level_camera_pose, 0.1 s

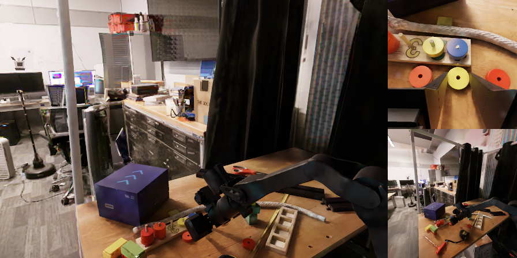R 24 487 644, -41 76 50, 77 0 64, 33. Camera 506, -1 27 96, 100 2 0
R506622411459576550577500564033

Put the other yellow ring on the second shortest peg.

R506622411459576550577500564028
